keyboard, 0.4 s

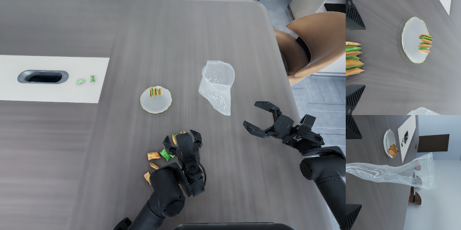R 315 661 334, -80 16 58, 59 0 81, 108. L 27 705 243, -20 64 74, 97 0 26, 95. Camera 756, 0 90 43, 100 0 0

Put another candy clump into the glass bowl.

L> a1 f18 w4 x40
